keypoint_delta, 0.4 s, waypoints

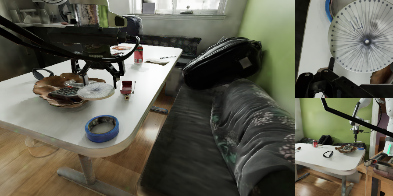R -139 199 407, -1 100 0, -100 -1 4, 88. Camera 307, 1 50 87, 100 -3 0

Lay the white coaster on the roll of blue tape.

R509556453493499518513502497
